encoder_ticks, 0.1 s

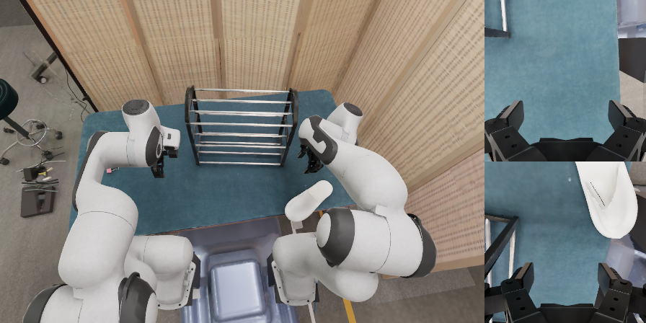R joints 3 -21 -17 -150 10 121 16, 363 -292 222, -9 28 -96, -98 -18 4, 65. L joints 0 -41 -1 -154 1 112 45, 323 252 308, -2 1 -100, -100 0 2, 85. Camera -131 -6 1204, 46 -3 -89, -3 -100 2
2084,1815,1849,336,2160,3430,2235,65,2054,1578,2040,294,2054,3320,2560,85

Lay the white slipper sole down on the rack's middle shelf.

2099,1905,1789,376,2222,3420,2105,60,2054,1578,2040,294,2054,3320,2560,85
